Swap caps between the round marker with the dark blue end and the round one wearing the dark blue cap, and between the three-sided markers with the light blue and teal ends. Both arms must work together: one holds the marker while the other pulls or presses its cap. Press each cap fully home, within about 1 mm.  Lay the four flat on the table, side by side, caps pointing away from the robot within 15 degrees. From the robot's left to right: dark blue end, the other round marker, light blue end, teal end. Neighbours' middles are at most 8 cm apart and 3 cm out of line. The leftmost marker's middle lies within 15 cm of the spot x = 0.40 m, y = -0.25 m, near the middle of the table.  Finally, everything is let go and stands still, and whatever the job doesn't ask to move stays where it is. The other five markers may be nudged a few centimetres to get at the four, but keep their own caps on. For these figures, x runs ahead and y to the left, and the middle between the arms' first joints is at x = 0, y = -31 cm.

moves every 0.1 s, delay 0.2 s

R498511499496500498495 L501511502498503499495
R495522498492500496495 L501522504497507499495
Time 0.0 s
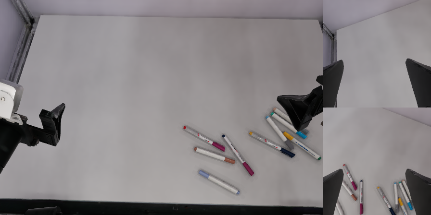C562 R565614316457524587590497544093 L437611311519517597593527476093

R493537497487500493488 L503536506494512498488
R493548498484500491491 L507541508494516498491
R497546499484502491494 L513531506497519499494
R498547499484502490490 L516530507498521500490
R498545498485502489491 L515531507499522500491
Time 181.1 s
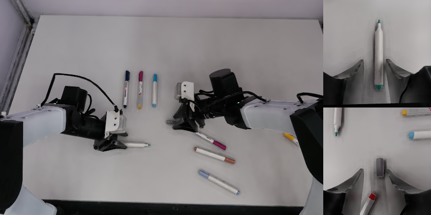C562 R508689329410543506508502600031 L473688318582557501496507400030

R497497507503502500500 L507482496497501490500
R497497507503502500500 L507483497496501490500
R497497507503502500500 L506483497496500491500
R498497506502502500500 L506485497496500492500
R499498504 L505488496497500493500
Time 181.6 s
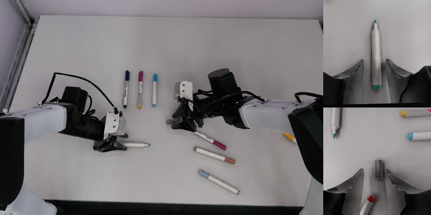C562 R507689330410543507509502600031 L473687317583556498493507400030

R500499502 L505492495497500495500
L503494497498500496500
L502496499
L500498501
hold
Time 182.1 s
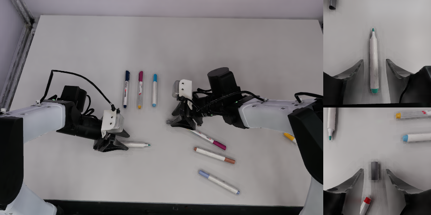C562 R507688332410543509510500599031 L474684316586550496493504400030

L499500502
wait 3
R497505500 L499507501
R494510500500499499500 L498513502
R494515500 L498517502
R496518499 L498521500
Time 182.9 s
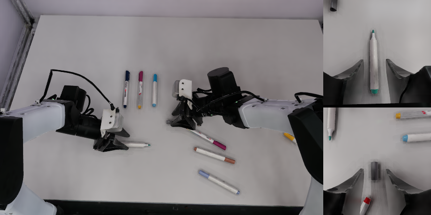C562 R506688332410543509510500599031 L474684316587549496494504400030

R499515499 L499519499
R500511501 L499517497
R501507500501501500492 L499514495500500501494
R501506499501500500492 L499512493499500501494
R502505498500500500494 L499510493499500501495
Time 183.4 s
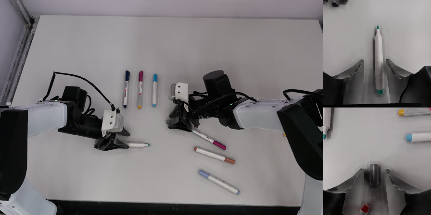C562 R505693332410544508509500600030 L474688318587549497494505400029

R502506497 L499510493
R502507496 L499509493
R502507496 L499509492
R503506496499500499494 L499508494497500501494
R503505496499500499494 L499506496498500501494
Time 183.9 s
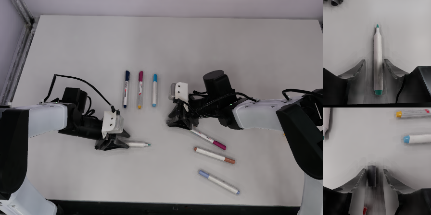C562 R504693333410543509510499600024 L474689318587549498494506400024

R502504496499500499495 L499504498499500501495
R502504497 L499502499
R502504497 L499502499
R502503497 L499502499
R502503497498500499482 L499502499499500501482
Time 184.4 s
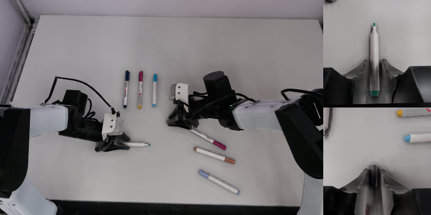C562 R504693332410543509509499600018 L474690317587549497494505400018

R502503497498500499482 L499502499499500501482
R502504497498500498489 L499502499499500501489
R502503497498500498489 L499502499499500501489
R502503497498500499489 L499502499499500501489
R502503497 L499502499
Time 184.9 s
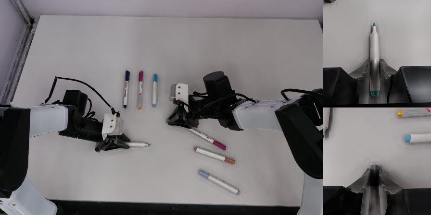C562 R504693332410542509509498600011 L474690317587549497494505400011

R502503497 L499502499
R502492497 L499502499
R502481497 L499502499
R502482497 L499502499
R501482500 L499502499
R498483505503500501490 L499502499
R496482507505501502490 L499502499
R494482499505500502490 L499502499
R491483491505500503490
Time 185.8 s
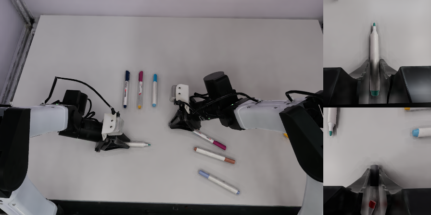C562 R506693329411546506509504599011 L474690317587549497494505400011

R489484479505499503490 L499502499
R486484472505499504490 L499502499
R484485471506499504490 L499502499
R484485475506500505490
R486485486506501505490 L499502499
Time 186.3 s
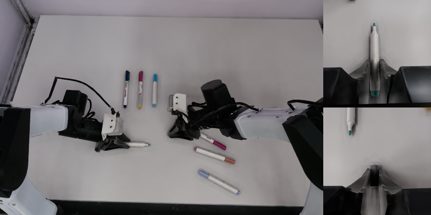C562 R505693320412548504507505600011 L474690317587549497494505400011

R489487492506501505490 L499502499
R489489496506501505490
R491491499506501505490
R491494501505501505490
R491496504504501505490 L499502499
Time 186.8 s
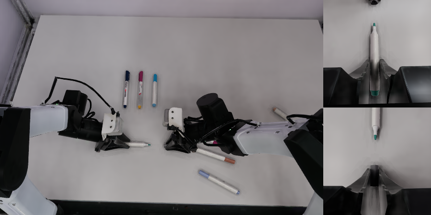C562 R502693311412548503506503600011 L474690317587549497494505400011

R489498505503501504490 L499502499
R489498505503501504490 L499502499
R487498506503501504490
R486498506503501503490 L499502499
R485498507503501503490 L499502499
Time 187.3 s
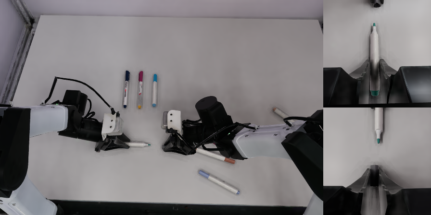C562 R500693311412546504506502600011 L474690317587548497494505400011

R483498507503501503490
R485498507502501503490
R488498508502501503490
R491498508502501502490
R492498507502501502490
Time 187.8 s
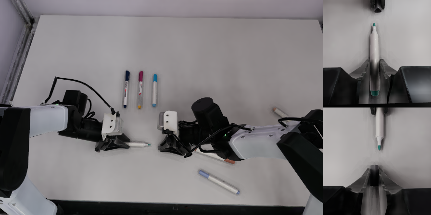C562 R498693310411546505506501600011 L474690317587548497494505400011

R492498508502501502490
R492498507502501502490
R493498507502501502490
R496498505 L499502499
R498498503 L499502499
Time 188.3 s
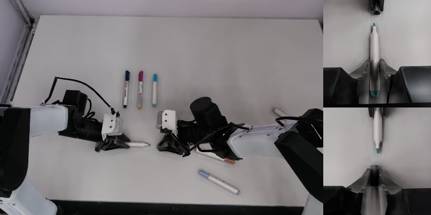C562 R497693311411545505506501600011 L474690317587548497494505400011

R498498502 L499502499
R499499502
R499499502
R499498502
hold
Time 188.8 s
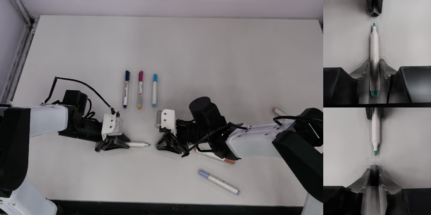C562 R496693312411545506507500600011 L474690317587548497494505400011

hold
L499502499
R497499501
R494499500 L499502499
R494499500
R493499499
R492499499 L499502499
R493499499
